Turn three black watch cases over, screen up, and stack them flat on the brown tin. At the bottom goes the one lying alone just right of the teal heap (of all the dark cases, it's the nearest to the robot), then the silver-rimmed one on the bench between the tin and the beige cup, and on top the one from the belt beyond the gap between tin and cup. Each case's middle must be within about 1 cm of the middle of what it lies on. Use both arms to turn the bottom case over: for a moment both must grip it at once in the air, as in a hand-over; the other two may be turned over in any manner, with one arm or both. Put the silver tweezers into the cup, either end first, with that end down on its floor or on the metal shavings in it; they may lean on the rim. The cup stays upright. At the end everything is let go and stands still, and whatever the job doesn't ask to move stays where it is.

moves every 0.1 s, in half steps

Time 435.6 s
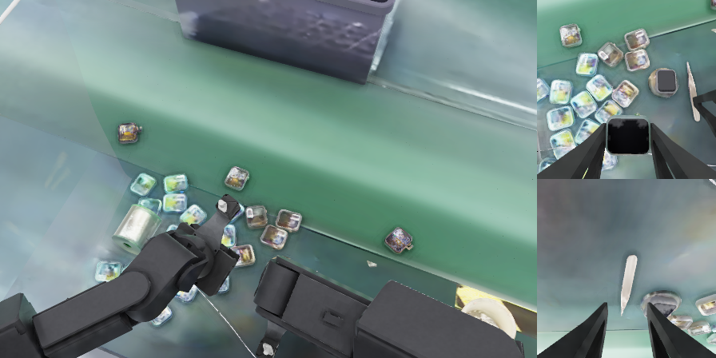C561 R512756338510597524409499542037e555670291 L483741350534584542578499438042e397701297

R504524494
R503520492
R504516494
R504516494
R504516494
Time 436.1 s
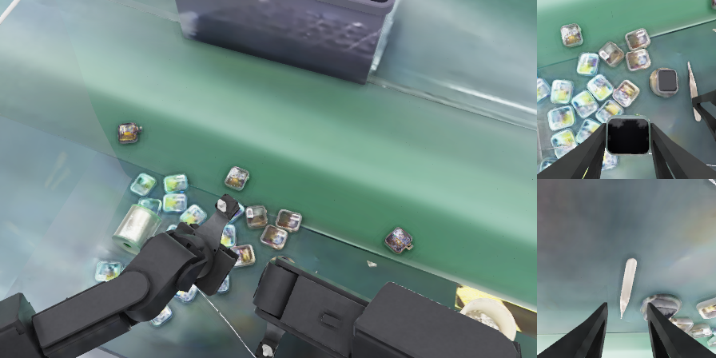C561 R512757338510597523409500542037e555671290 L483741350534584542578499438042e397701297

R504516494
R504512494
R502506499
hold
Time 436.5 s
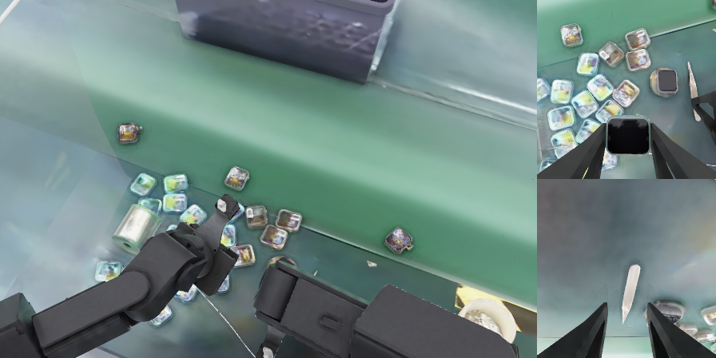C561 R512759337511597523409500542037e555672290 L483741350534584542578499438042e397701297

hold
hold
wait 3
R497506497498498501500
R493514494498496501500
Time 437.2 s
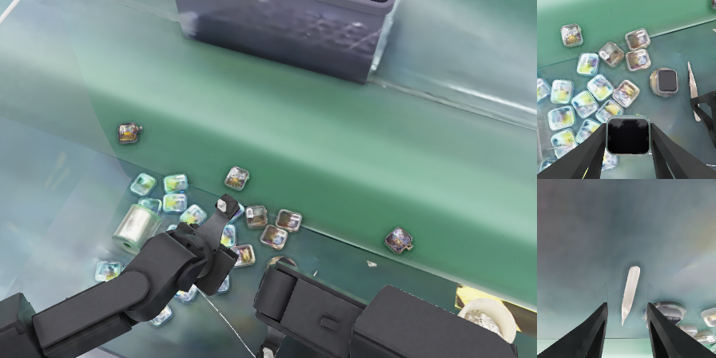C561 R512760337511597523409500541037e554672290 L483741350534584542578499438042e397701297

R493518494
R496518495
R499514498
R503510501
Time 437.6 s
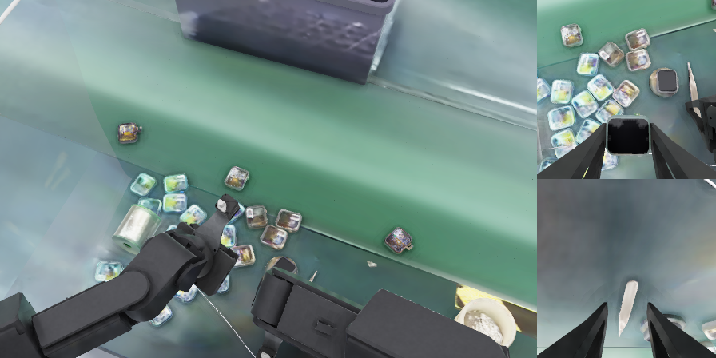C561 R511763336510597523409500541037e553674290 L483741350534584542578499438042e397701297

R503506501
R500504500
hold
hold
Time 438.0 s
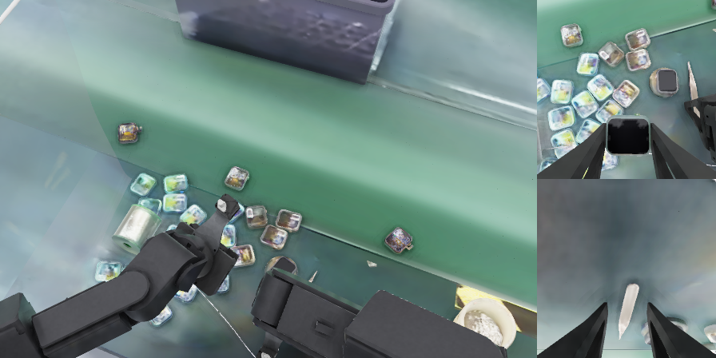C561 R511763336511597523409500541037e552674290 L483741350534584542578500438042e397701297

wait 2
R502502499
R500504500
R502506499
R502504499
R500502500500500500468
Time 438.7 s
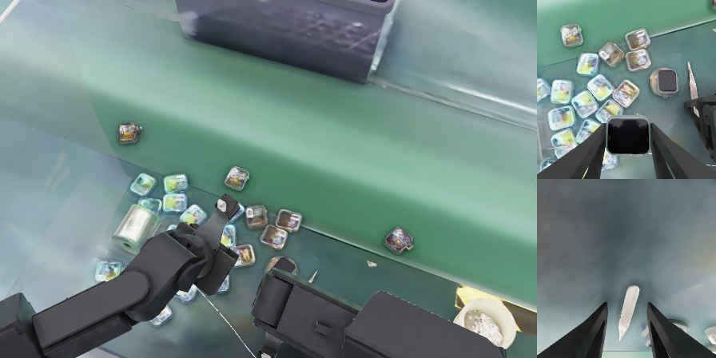C561 R511764336510597523409500541031e552675290 L483741350534584542578500438042e397701297

R500504500500500500468
R502504499500500500482
R506504498
R506488498
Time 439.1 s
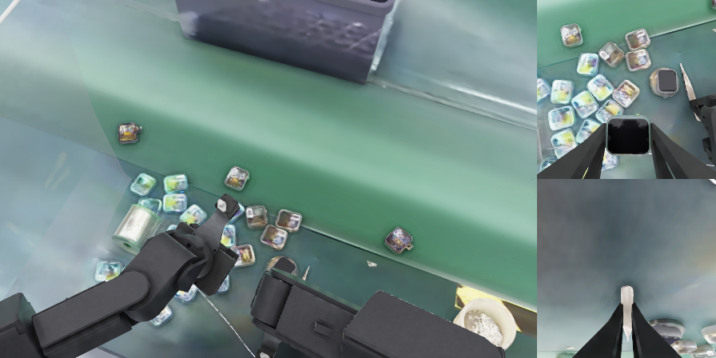C561 R511764337510597523409500540007e552674290 L483741350534584542578500438042e397701297

R506474498
R501448502
R494424507
R521402515501510513500 L512506493
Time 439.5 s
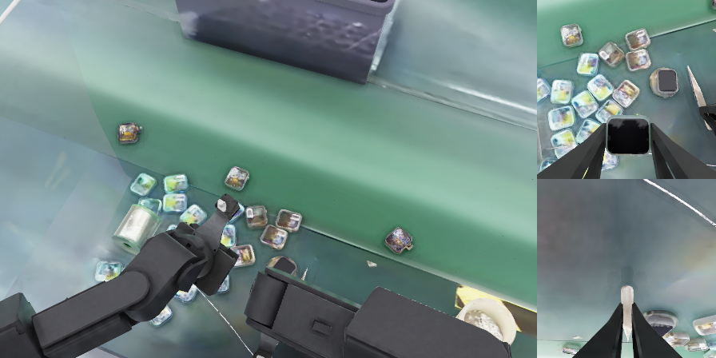C561 R510757334511597520409502540007e555672290 L482741351534584543579500438042e397702297

R548400511495522519500 L523510486
R590418504489536526500 L551526473
R612432500485544532500 L577536462
R630440495482548535500 L588546462496504495490
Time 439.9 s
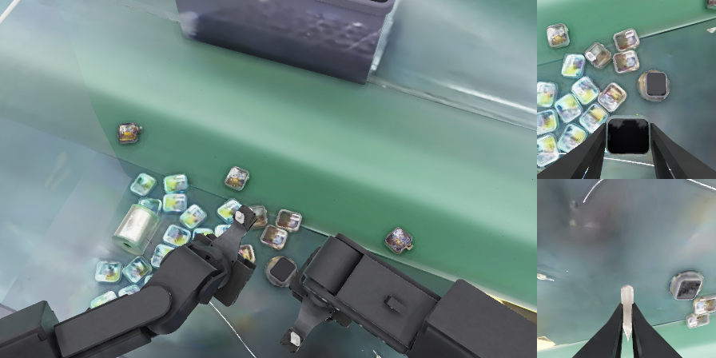C561 R526746331496600506422493563008e574668285 L491745347533584544579501438042e403706297

R637442496482550535500 L580548474
R635440497484550535500 L552540494
R636438499484552535500e599446440 L535532505
R643440500483554533500e587436443 L518520512
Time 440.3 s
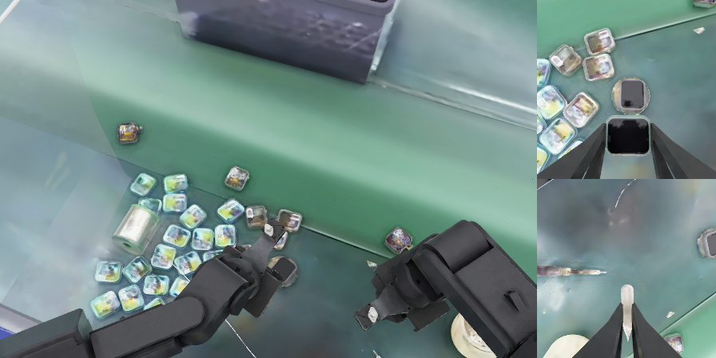C561 R547738326469595494450489586008e595664273 L499751346534584543579500439042e412711298

R665442506483552522500 L512518508
R650452497481554527500 L516512498
R638460495481554527500 L514508492
R610470498486544523500 L512504493
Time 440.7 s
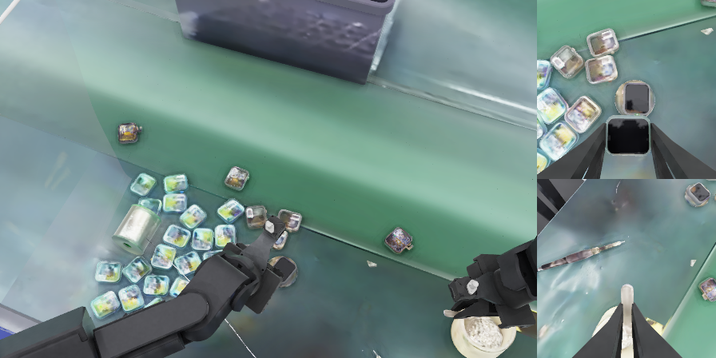C561 R572732324447585492483498598008e605657266 L499752348533584543579500439042e413711298

R586480504491534515500 L512504493
R546490507497518508500e501474502 L512504493
R528496510503508501500e496476506 L512504493
R519492510 L510504494
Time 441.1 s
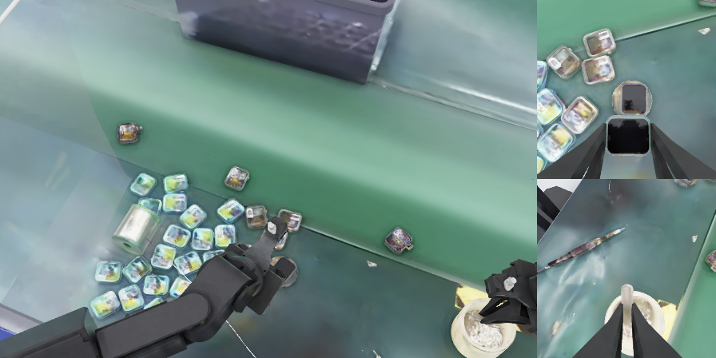C561 R580734322443582494494503600008e605656265 L500752347534584543579500439042e413711298

R509486511 L506502498
R505482511
R505482511
R505482511
R505482511
R506482510
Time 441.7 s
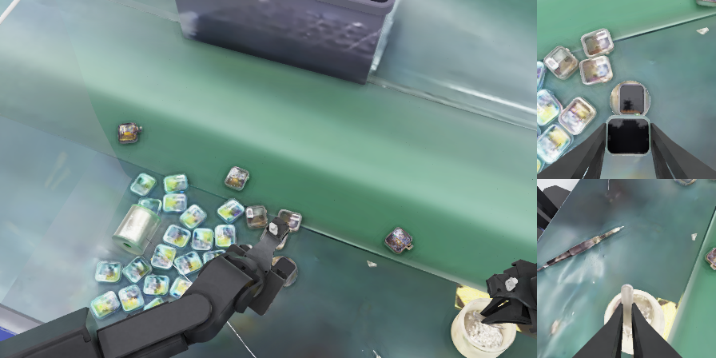C561 R580734323442582495494502600008e605655266 L501752347534584543579500438042e413711298

R504482509
R503488507
R501494502
hold
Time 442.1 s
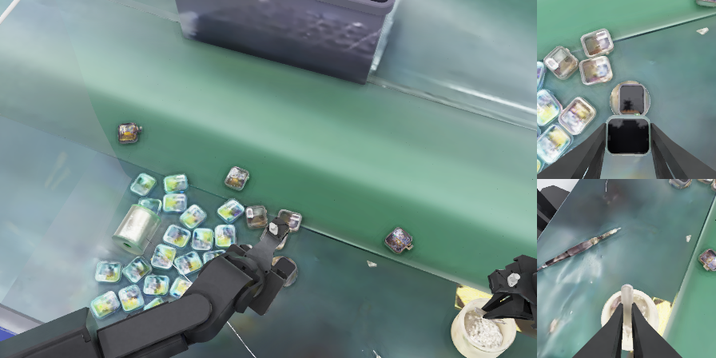C561 R580733324442582496494501600007e605654266 L501752347534584543579500438042e414712299

hold
R500500500 L507506508
R500504500 L515512515
R500520500 L524522522
R500536500 L528528525
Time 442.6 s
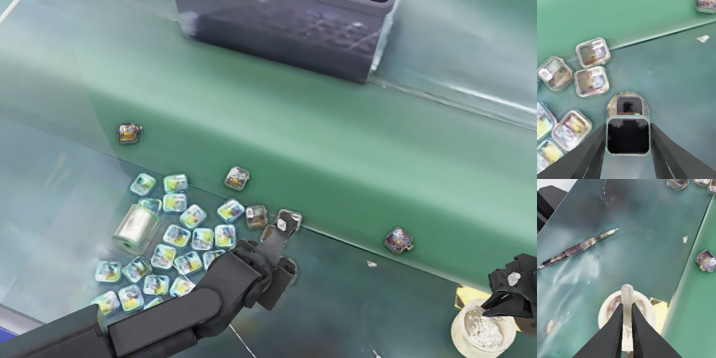C561 R581733325442581498495498600007e605655266 L505755350535583543578500438042e417712300

R500556496 L520528522
R501576487494500496500 L511524515
R490576487493498499500 L501514508
R487566490493498499500 L498508501
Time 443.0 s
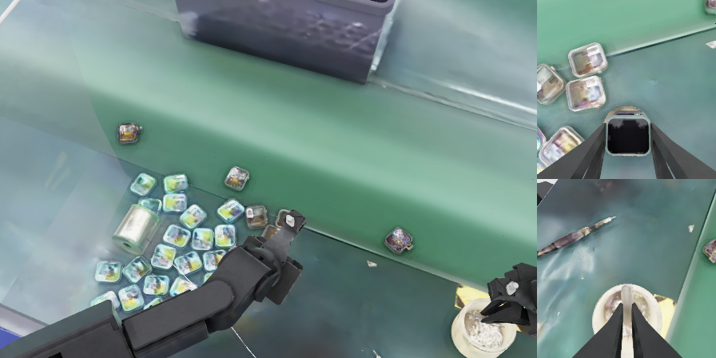C561 R582742325442581499496499600008e603659267 L507758353534584543579500438042e421713301

R493546492
R493534492
R491526493
R488524492
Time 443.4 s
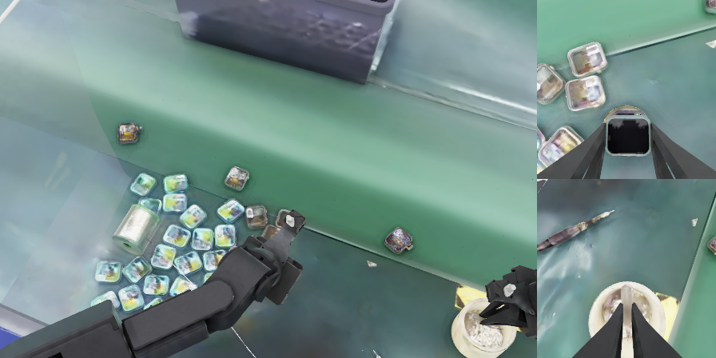C561 R583744325442581499497499600008e602661268 L507758353534584543579500438042e421713301

R487522490
R487522490
R487522490
R487522490
R489516494
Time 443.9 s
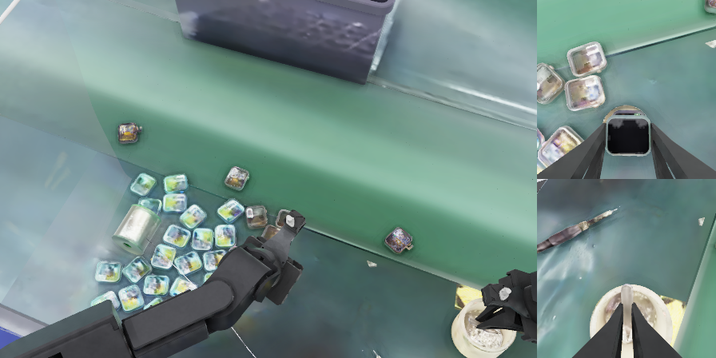C561 R581746324442581497496501600007e601662268 L507758353534584543579500438042e421713301

R495508498
hold
hold
hold
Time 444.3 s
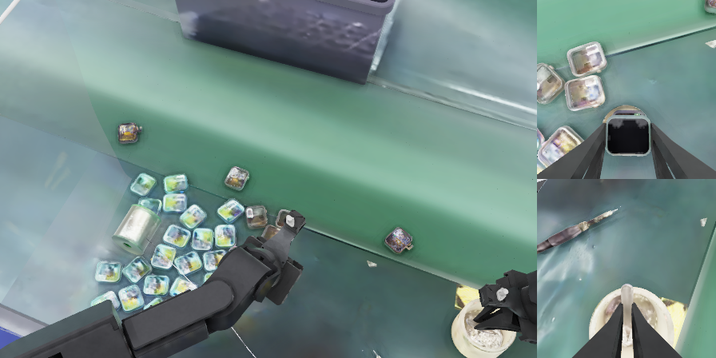C561 R581747324442582497496501600007e601662269 L507758353534584543579500438042e421713301

hold
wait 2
R500500500500500500521 L500504500
R500500500500500500521 L500508500
R500500500500500500514 L500508500500500500523
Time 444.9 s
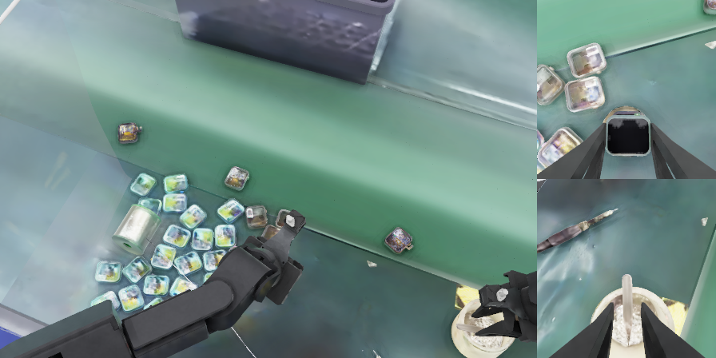C561 R581747324442582497496501600026e601662269 L507758353534583543579500438044e421713301

L499510498498500501523
R498488501 L499504498498500501517
R500474500
R499450503 L500486500
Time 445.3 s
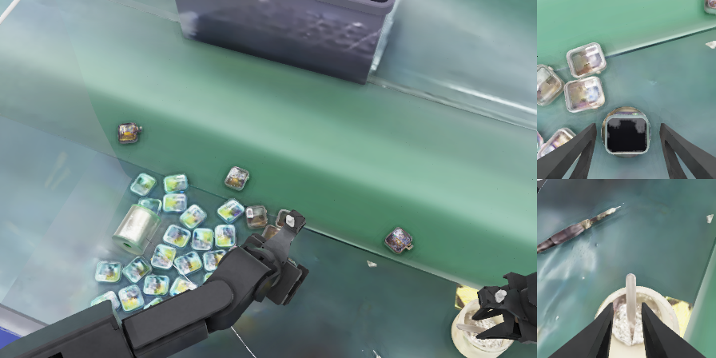C561 R581747323444582494495504600026e601662269 L507759353534584543579500438063e421713301

R499432507 L500472500
R504414516508500503500 L506458504
R513414512508502503500 L513448510
R507436508507508506500 L541452522506502498509
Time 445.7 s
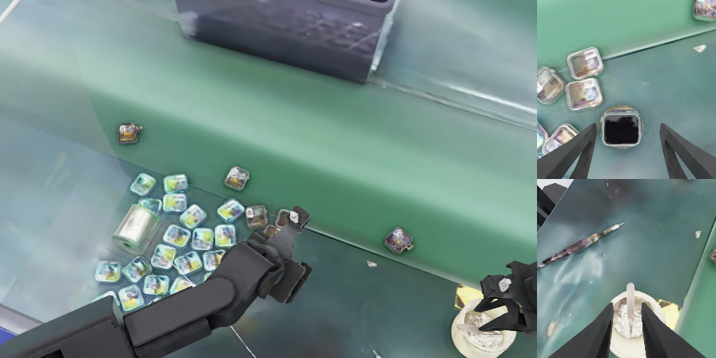C561 R580737323443582494495503600027e604657267 L509753353534585541578499438064e424711303

R502454506508512510500 L572462529506504498509
R496462502509516516500e530490468 L608480532506506498505
R494468496506522519500e534496460 L622496534504506498500
R504476490503520514500 L615508539501504502500
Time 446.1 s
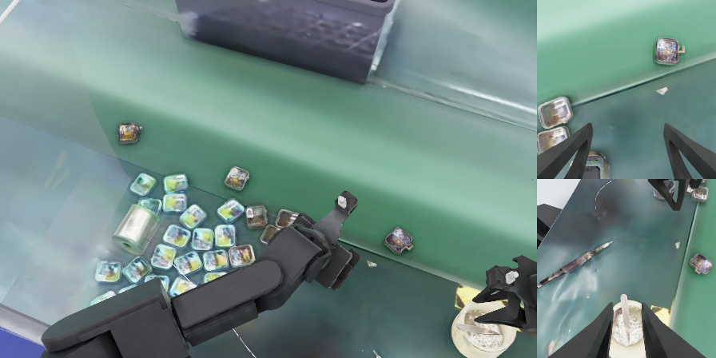C561 R577731325436577505507499600027e608656262 L530749358539583541575498434070e440709308

R498474490504522520500 L609508544502504504500
R492474490504522520500 L609512544503504503500e622474513
R492476490505522517500 L608520542e628468506
R493470492506522519500 L586534532499500503500
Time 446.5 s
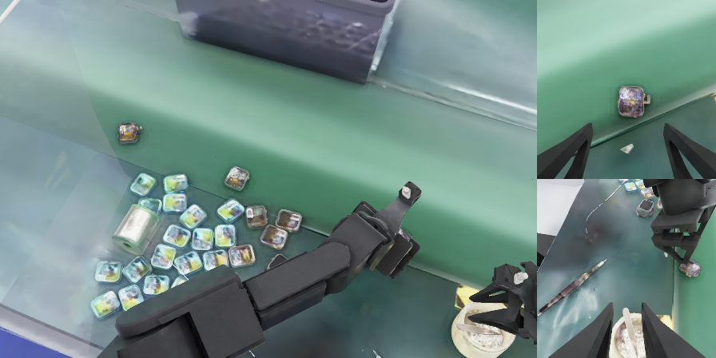C561 R574727324429568517523500597027e614660254 L555751363542581540571499429070e463704311

R495472487506520519500e530498453 L561534533
R495476489505520517500e528498456 L516538528498496505500
R497482482501516513500 L492544518496496506500
R498486486502510510500 L489534509
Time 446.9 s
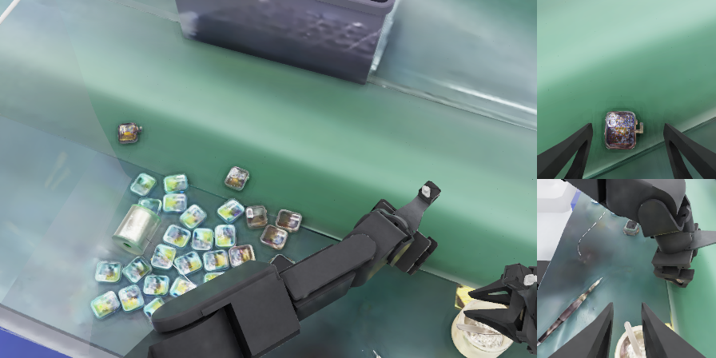C561 R571724324425559529535500594027e617660247 L560758367540582540571500429070e474700311

R500492485500506506500 L493524505
R503490492 L504506498
R508490493 L506500498
R510492494 L504498500
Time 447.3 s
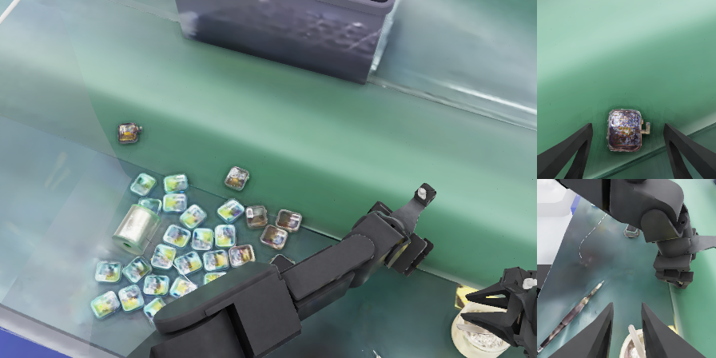C561 R571723323424558530537501593027e618661246 L559760367540582540571500429070e475700311

R510492494
R509492494
R501494497 L503496501
L503496501
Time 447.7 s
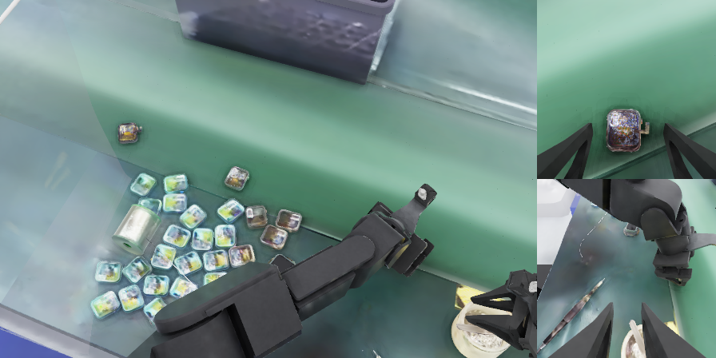C561 R572723322424558530538501593027e619661245 L559760367540583540571500429070e475700311

L501496502
L503496501
L501496502
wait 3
L497508503502502499500
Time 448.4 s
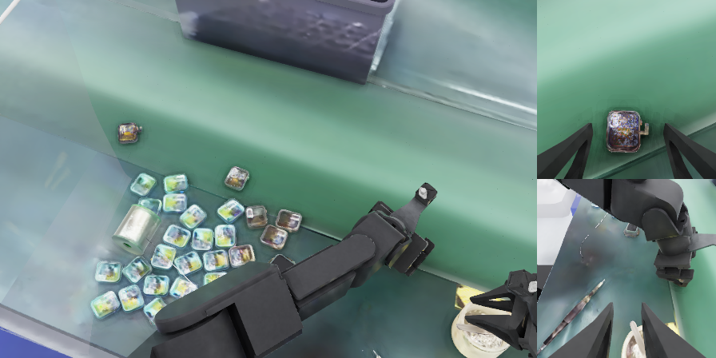C561 R572723322424558530538501593027e619661245 L560759367541582540571500429070e475700311

L493516505502504499500
L486522503
L484524504499502503500
L490522502
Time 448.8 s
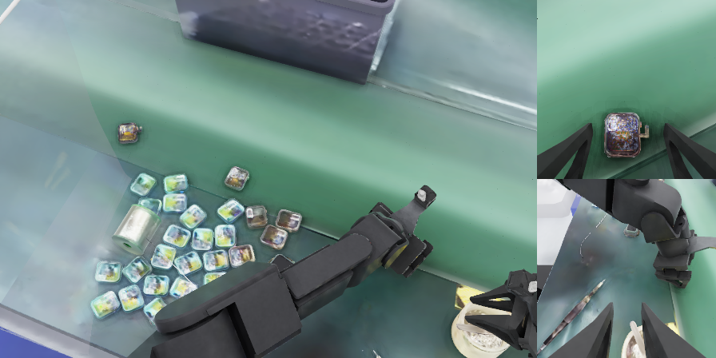C561 R572723322424558530538501593027e619661245 L560762367543581539569499427070e475700311

L486522503
L492514501
L497510499
L499508498
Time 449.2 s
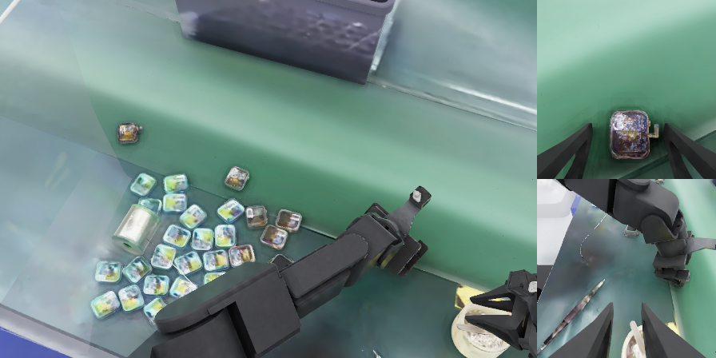C561 R572723322424558530538501593027e619661245 L558764368542582540569500428070e475700311

L499506498
L501504497
L500504496
L501504497
L499504498
hold
hold
L499504498
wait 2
L499502498500500500460
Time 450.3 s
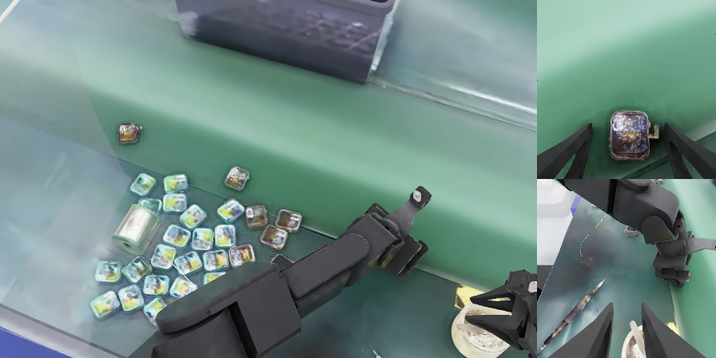C561 R572723322424558530538501593027e619661245 L558764368542582540569500428064e476700311

L499504498501500502460
L500504496498500501468
L499502498500500500488
L501492497500500500490
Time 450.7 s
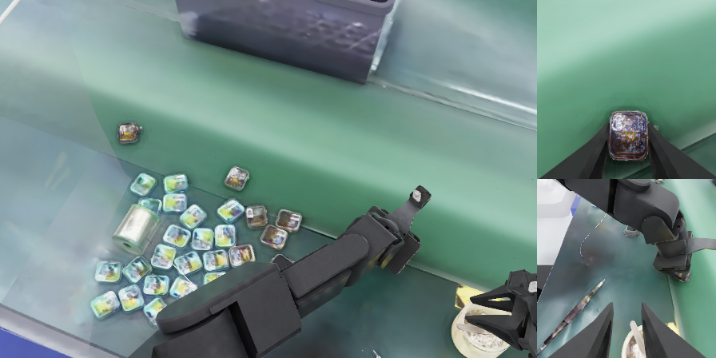C561 R572723322424558530538501593027e619661245 L558764368541582540569500428036e476700311

L502482499500500500490
L503466501502500499490
L500456504
R495500504502502506540 L488446503491496489490
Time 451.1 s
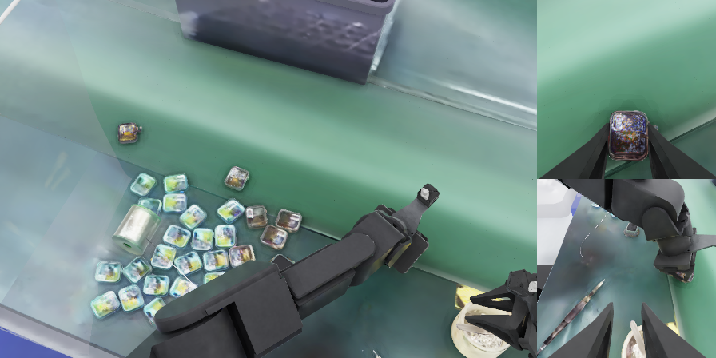C561 R572723323424557531538501593034e619661244 L560758366542583537569497428036e474700311

R488498507503506512540 L472442501477490481490
R464500513502514527538 L455438495460482466490
R444498516502520542519 L443442482448478457490
R425502518503520549508 L434444475444476454490
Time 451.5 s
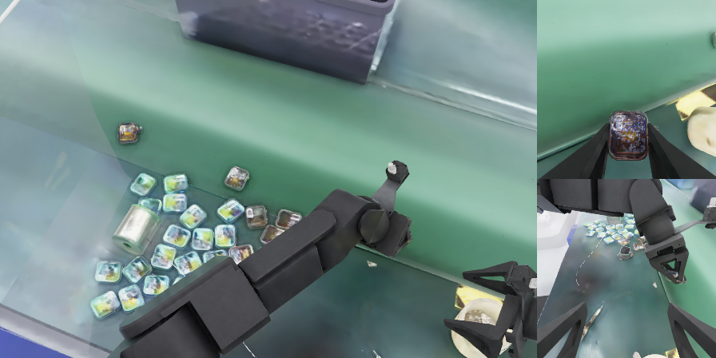C561 R565721326418538543549508587078e618667243 L553748361558580514571458444036e462706310

R415500524505522550500 L430442472442474454490
R407496525506522552500 L433436473442474454490
R390492526507518555500 L433432473444476454490
R388490526507516555500e453598511 L429434475442474454490
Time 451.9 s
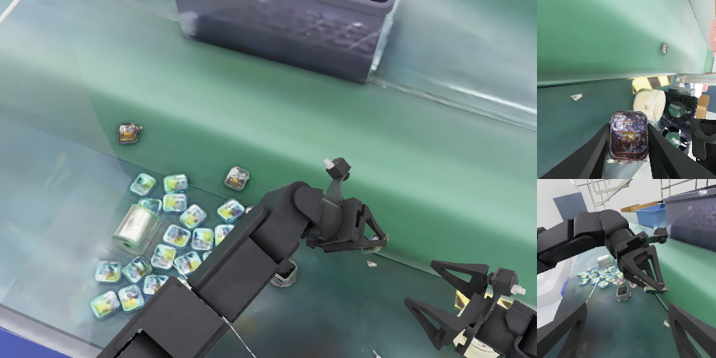C561 R552720333420507560560524577078e614681242 L542736353581558492557419486036e450717301

R392490527507518553500e444602510 L426440476442474454490
R396490532506522556500 L427442474442474454490
R392490531507520555500 L428442473441474457490
R399494533506516545500 L443446476448476458490
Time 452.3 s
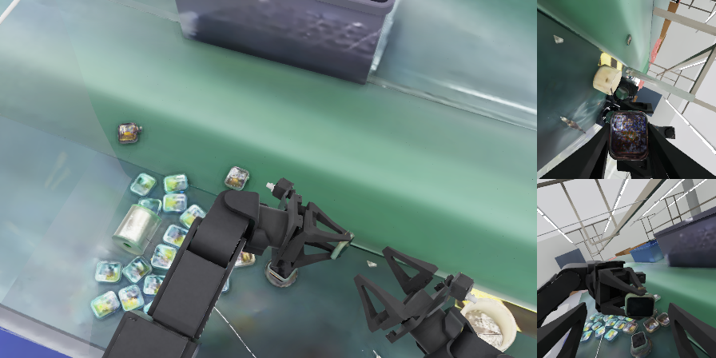C561 R535718339435477572560542568078e603698244 L529726348596525489527410535036e445726289

R411502530504510535500 L458450476456480462490
R442504528502506521500 L472468483470486475490e496520463
R464514528499504507500e456530518 L480482493487492488490e484508483
R479514522e470520510 L483496500
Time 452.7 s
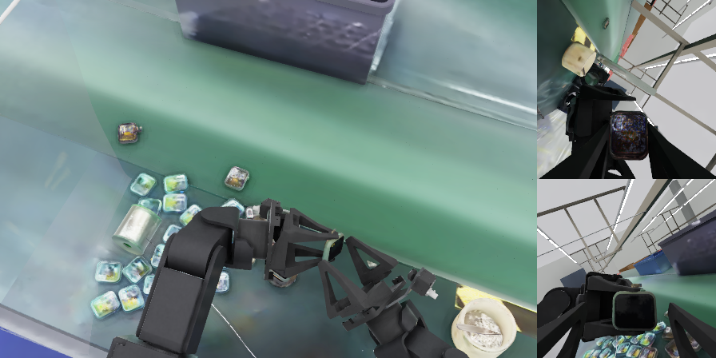C561 R525718343441468574557548566078e593705249 L525720345600507493509416554036e446730281

R479512517 L486500502
R480510510 L487502501
R484506504 L487502501
R488504503 L489502500
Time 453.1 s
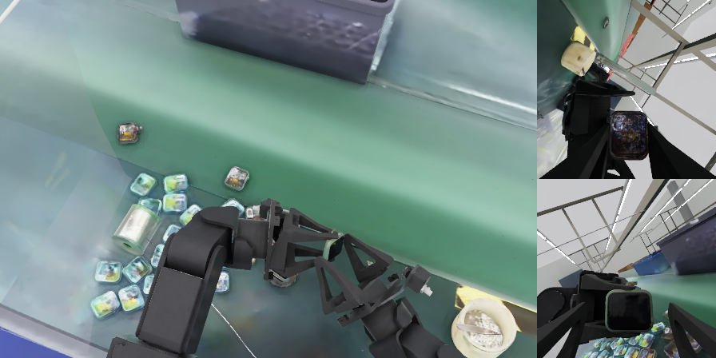C561 R524719345442468575557549566078e592706250 L525719345600507493509416554036e446730281

R488504503 L487502501
R488504503 L492502501
R488504503 L496502500
R490502502
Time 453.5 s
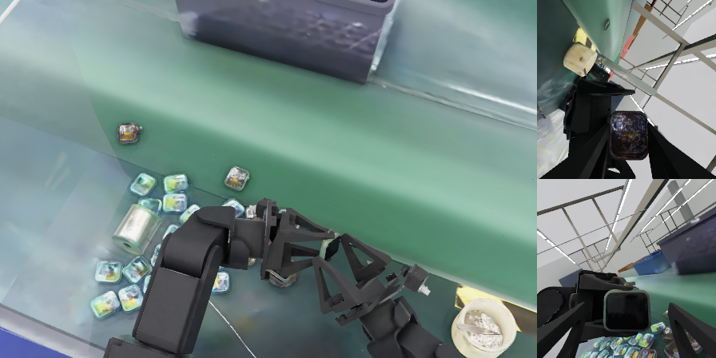C561 R523719345441468574557549566078e591706250 L524720345600507494510416553036e445730281

R494502500
hold
hold
hold
